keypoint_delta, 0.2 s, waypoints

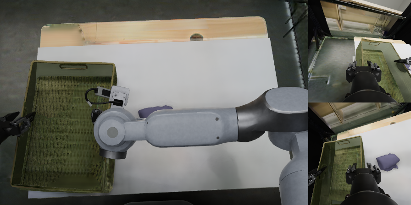R -133 989 293, -17 91 39, 98 21 -7, 52. L -374 983 293, 22 74 63, 97 -23 -7, 53. Camera 1088, 0 95 32, 100 0 0

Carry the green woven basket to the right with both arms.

R499504502553511496451489504 L501504504447514503550489496
